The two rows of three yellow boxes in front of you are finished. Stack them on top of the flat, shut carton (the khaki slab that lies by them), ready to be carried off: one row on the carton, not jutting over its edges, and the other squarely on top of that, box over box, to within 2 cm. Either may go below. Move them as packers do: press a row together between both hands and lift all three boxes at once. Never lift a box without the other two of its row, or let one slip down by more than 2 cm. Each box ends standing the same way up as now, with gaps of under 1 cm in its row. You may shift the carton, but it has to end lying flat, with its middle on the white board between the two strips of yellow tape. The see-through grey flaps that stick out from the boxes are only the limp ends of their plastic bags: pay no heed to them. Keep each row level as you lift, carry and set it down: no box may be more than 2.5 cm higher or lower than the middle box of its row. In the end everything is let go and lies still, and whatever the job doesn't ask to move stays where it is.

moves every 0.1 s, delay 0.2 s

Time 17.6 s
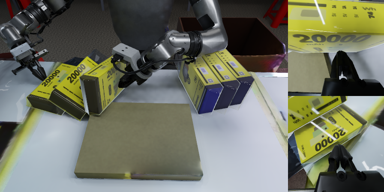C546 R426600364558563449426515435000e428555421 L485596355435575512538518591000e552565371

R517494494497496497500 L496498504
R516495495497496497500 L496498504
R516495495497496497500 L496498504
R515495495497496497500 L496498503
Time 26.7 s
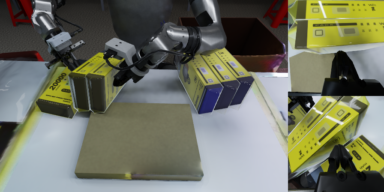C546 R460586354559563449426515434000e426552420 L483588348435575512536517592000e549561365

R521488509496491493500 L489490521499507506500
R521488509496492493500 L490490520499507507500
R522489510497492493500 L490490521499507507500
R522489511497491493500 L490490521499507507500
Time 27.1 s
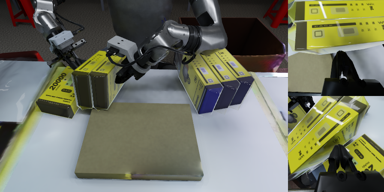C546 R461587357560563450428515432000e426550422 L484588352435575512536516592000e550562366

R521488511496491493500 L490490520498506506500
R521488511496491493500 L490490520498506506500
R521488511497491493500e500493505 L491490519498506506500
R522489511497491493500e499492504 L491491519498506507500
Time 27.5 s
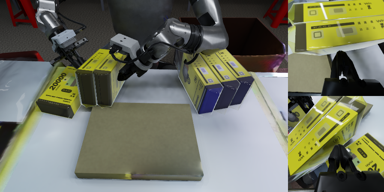C546 R462587359560563451429515431000e426549424 L485589355435575512535516592000e551563368

R522489512497492493500 L491491518498506506500
R522488511497493492500 L491491517498505506500
R522488511497492493500 L492491516498505506500
R522487511496491493500 L491490515497505507500
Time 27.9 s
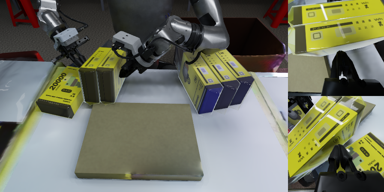C546 R463587362561563452430514430000e426547426 L486589359435575512535516592000e553564370

R522487511496491493500 L491490514497505507500
R522487510497491493500e499493503 L491490513497505507500
R522488510497491493500e498492501 L491490513497504506500
R522488510497492492500 L491490512497504506500
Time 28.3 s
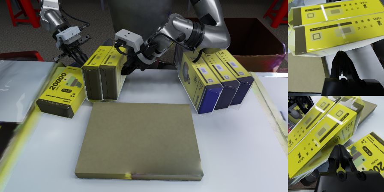C546 R464587364562563452431513429000e427546428 L487589361435575511535516592000e554565371

R522488510498493491500 L491491512497504506500
R521488509498493492500 L491492511497505506500
R521488509498492493500 L490492510497505506500
R520490505497493493500 L489493506497505506500
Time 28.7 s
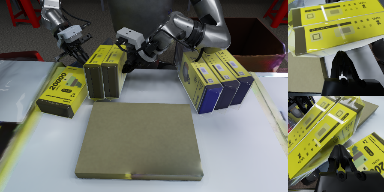C546 R465587365562562453432513428000e427544429 L488588363434575510534517593000e555565372

R519491502497493493500 L489494502497504506500
R518493500497493492500e495498492 L488496500497504507500
R518494499498494492500e495497491 L487497499497504507500
R518494499498494492500 L487497499497504507500
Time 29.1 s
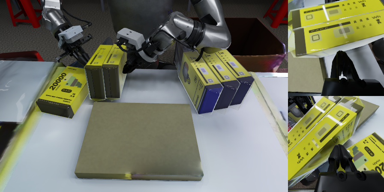C546 R465587365562562453433512427000e427544428 L488589363435575510534517593000e555565372

R518495500498495491500 L487497500497505507500
R517495501498495492500 L487497501497505507500
R517496502498495492500 L487497501497505506500
R516496504500495493500 L488496503498504506500
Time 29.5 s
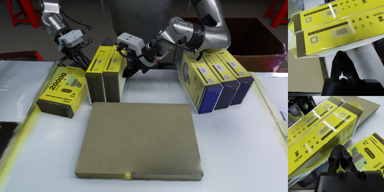C546 R465589363562562453433512427000e425544425 L488592361434575510533517593000e555566373

R515497507501495493500 L489496505499504505500
R515495507501494494500 L489494506498504506500
R515493507500494494500 L489493506498504506500
R515493506500495494500 L488492506498505506500
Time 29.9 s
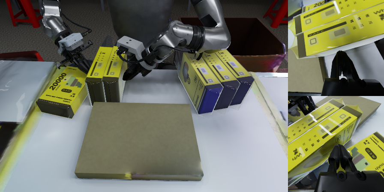C546 R465591362563562453433512427000e425545425 L488594361435575510533516593000e555566374

R515492506500495494500 L488492506498504506500
R515492507500495494500 L488492506498504506500
R515492506500495494500 L488492506498504506500
R515493506500495494500 L488492505498504506500
R515493507500495494500 L488492506498504506500
R511494503500496495500 L491494504498503505500
R506495499500498497500 L494496503498502503500
R500497499501499498500 L500499501498501502500
R496500500501501499500 L506502500499500501500
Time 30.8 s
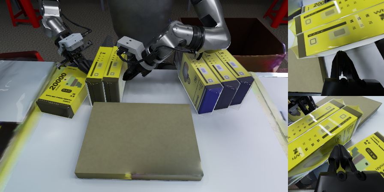C546 R465591362563562453433512427000e425545424 L488594361435575510533516593000e555566374

R491497499496496503500 L505504497
R486496499491491508500 L504506493
R476495497488487511500 L503510490
R468496496487488513500 L502510491
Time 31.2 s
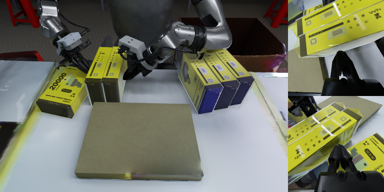C546 R465590362565561455435513425000e425545424 L488593361433574510535519592000e557566374

R457497495487488513500 L500507494
R451499495487488513500 L499504496
R446501495487488513500 L500502498
R445502496487488512500 L501503499
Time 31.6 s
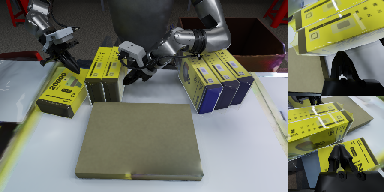C546 R456587361566561456449493414000e425543425 L488596358433574510534518592000e556566374

R446505497488489512500 L502503499
R447507499488489512500 L502503499
R461518502489489512500 L502502499
R473527503490489511500 L502502499
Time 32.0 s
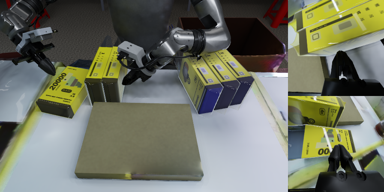C546 R437587358564563456470468410000e424548420 L488596358433573510534519592000e556566374

R487531505491489511500 L502502500
R494529506491489511500 L501502500
R498523508491488512500
R498516505489488512500
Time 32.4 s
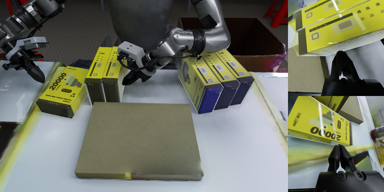C546 R430594356563563456489450414000e425555411 L488596358433574510534518592000e556566374

R501508504493493507500
R505504503498498503500
R508501501
R509499497
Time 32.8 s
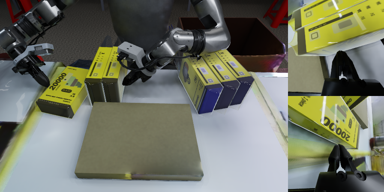C546 R431599358562566457507441420000e427559407 L488596358433574510534518592000e556566374

R509498498499502499500
R511498500
R511498502499500499500
R511498503
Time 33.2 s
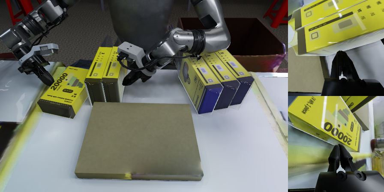C546 R434599359562566457507441419000e428560411 L488596358433574510534518592000e556566374

R511498504
R513498504
R513499502
R513499501 L498499500
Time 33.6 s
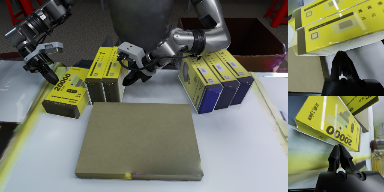C546 R438599360562566457507441420000e430561415 L488596358434574510534518592000e556566374

R512499501499499498500 L497499501
R511499501 L496498501
R511499502499498498500 L495496502499501502500
R512498502498497497500 L493495502499502503500
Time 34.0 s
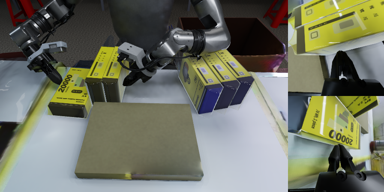C546 R440599360561566456507441420000e431562417 L488597358434575510533517593000e556566374

R511498501498497497500 L493495502499502503500
R511498501498497497500 L494495502499502503500
R511498501498497497500 L494495502499502503500
R511498501498497497500 L493495502499502503500
